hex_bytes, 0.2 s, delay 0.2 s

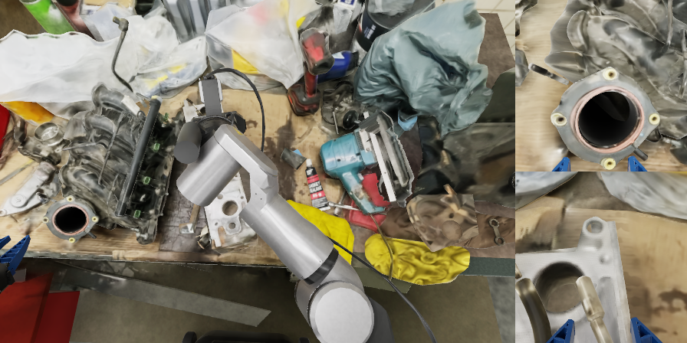R -99 589 358, -14 68 72, 98 1 18, 31. L -423 492 55, -1 70 71, 100 0 2, 30. Camera 756, 0 94 35, 100 0 0

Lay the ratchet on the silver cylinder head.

86E86E7297FE808805AFC800800800800800800B3A
